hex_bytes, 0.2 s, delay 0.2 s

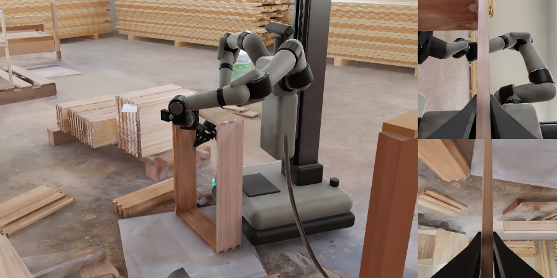R -62 758 2008, -60 73 -33, 50 1 -87, 11. L -59 537 1805, 22 -2 98, 1 -100 -2, 11. Camera 1087, 0 34 94, 100 0 0

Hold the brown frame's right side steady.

7E97F580581D7F57F7FFF7FE7E28068007F07FAFFF
